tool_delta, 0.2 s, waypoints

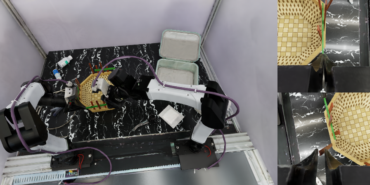R -149 669 354, -75 66 5, 7 0 100, 13. L -286 715 368, 86 49 15, 18 -2 -98, 2. Camera 848, -1 85 53, 100 1 0

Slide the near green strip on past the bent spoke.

L504498506501498500498
